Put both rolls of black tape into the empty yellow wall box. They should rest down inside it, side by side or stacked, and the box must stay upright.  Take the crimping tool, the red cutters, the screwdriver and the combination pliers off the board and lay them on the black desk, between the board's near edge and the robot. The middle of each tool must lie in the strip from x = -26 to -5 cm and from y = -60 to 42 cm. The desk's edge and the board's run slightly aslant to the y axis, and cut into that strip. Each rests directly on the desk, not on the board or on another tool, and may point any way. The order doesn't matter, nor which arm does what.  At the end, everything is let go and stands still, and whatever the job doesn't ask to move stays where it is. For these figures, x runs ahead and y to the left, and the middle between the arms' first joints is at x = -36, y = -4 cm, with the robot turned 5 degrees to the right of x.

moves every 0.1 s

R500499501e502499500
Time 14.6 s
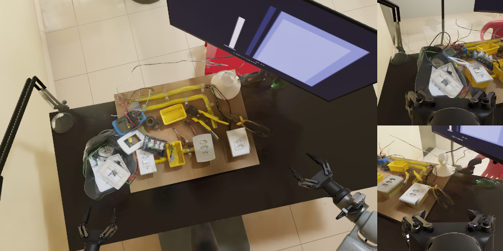C582 R606736250447555565578502562090e607718122 L420736207501558582600500498090e455695064

R502495505501499499500e508497502
R504490511502498498500e518493504
R505485517503497497500e527488506
R505481521503496496500e535483509
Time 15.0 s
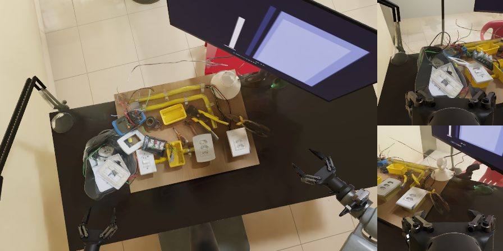C582 R607731255447554565577498564090e614715124 L420736207501558582600500498090e455695064

R503477525503495495500e542477512
R501474530503494495500e547472517
R496473533503494495500e550466522
R491473536503493495500e551460527
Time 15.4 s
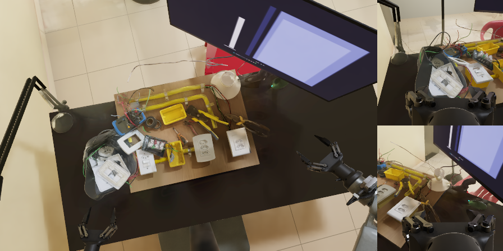C582 R607722266446553565573492568090e629706129 L420736207501558582600500498090e455695064

R483474537502492495500e552454533
R477475539500492495500e550449541
R469478539499491496500e546445548
R462483539498491496500e539442555
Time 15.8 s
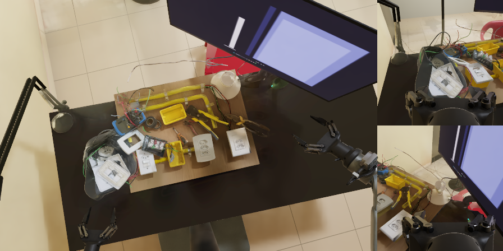C582 R597710283441554560565488575090e649685146 L420736207501558582600500498090e455695064

R456491538496492496500e532440560
R449497535495492495500e523440566
R444505532493493495500e513441570
R440513527492493495500e503443574
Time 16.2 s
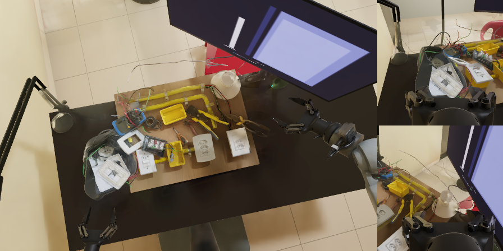C582 R577708297439559552559491580090e657663171 L420736207501558582600500498090e455695064

R438521522492494494500e493447575
R437528517491495493500e484452575
R436535510490495492500e475458575
R439540504490495492500e467463572
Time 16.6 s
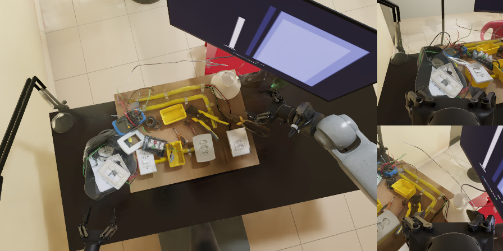C582 R554719304441570541555497583090e651645198 L420736207501558582600500498090e455695064

R442541499491496491500e461469567
R445543495491497491500e457475562
R449544489492497491500e454481555
R456544486493497490500e454486548
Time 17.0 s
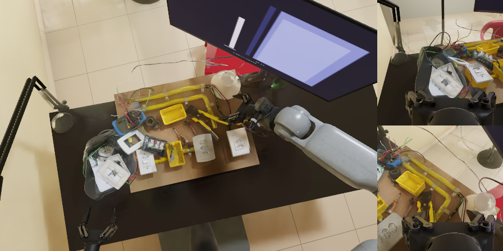C582 R534735303449580532554501584090e635636221 L420736207501558582600500498090e455695064

R461541483493497491500e455491541
R466536483494498492500e458494535
R473531484496498493500e463497527
R479526486497498494500e470498521
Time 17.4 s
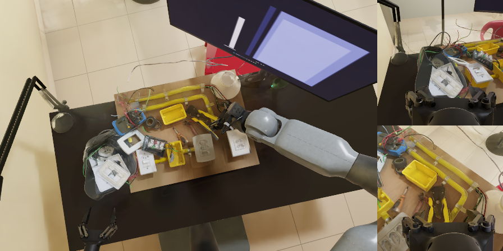C582 R522748297457587525552502585090e621633233 L420736207501558582600500498090e455695064

R485519489497499496500e477500515
R491511494499499497500e486500509
R496505498e494500504
R499502499
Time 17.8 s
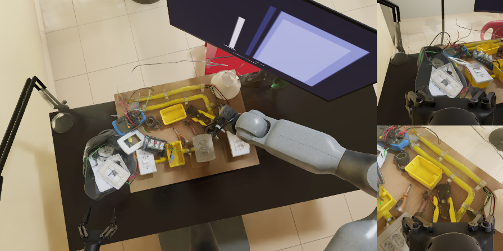C582 R519752295459588523552501586090e615633237 L420736207501558582600500498090e455695064

hold
hold
hold
R496511502498500498484
R492521504496501496484
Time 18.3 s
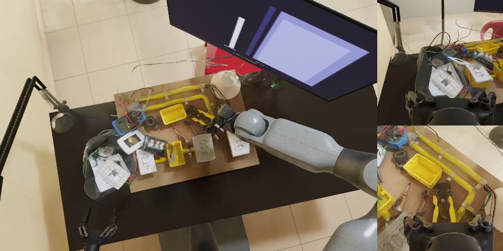C582 R519755295461590522552502585082e612634238 L420736207501558582600500498090e455695064

R487529505495501494489e456498521
R484532505496500493500e447497522
R486532506498498495500
R487530506
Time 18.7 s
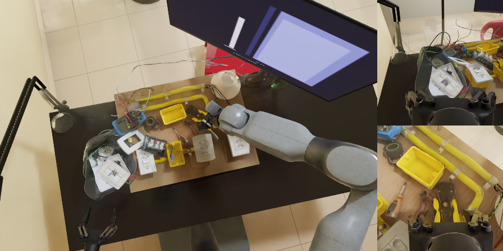C582 R514765297467593518553503585075e598635245 L420736207501558582600500498090e455695064

R493526504
R494521503e478503506
R496511502500500500460e483497504
R500503501501500499460
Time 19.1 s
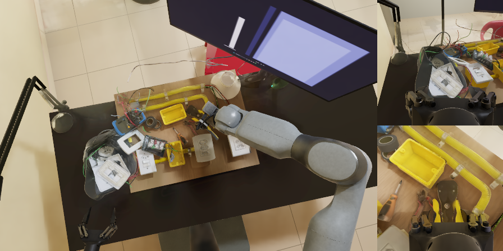C582 R512774298468593517553503585061e591638247 L420736207501558582600500498090e455695064

R499498502501500500460
R499498501501500500460
R499498502500500501460
R498498502500500501460
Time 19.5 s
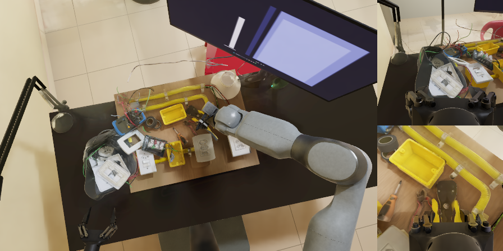C582 R512774298468593517553503585058e590637247 L420736207501558582600500498090e455695064

R502492503
R505486504
R505479505
R504475504e499475495
